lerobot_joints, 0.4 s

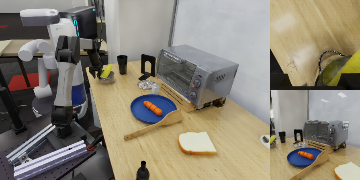R joints 36 123 106 -50 0 1, 380 271 30, 31 21 -93, 57 -82 0, 32. Camera -186 -650 562, 61 60 -52, 70 -71 0
{"j1.pos": 35.5, "j2.pos": 123.4, "j3.pos": 105.6, "j4.pos": -50.4, "j5.pos": 0.4, "j6.pos": 0.7, "grip.pos": 43}

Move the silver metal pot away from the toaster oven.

{"j1.pos": 35.5, "j2.pos": 123.2, "j3.pos": 116.8, "j4.pos": -61.4, "j5.pos": 0.6, "j6.pos": 1.0, "grip.pos": 43}
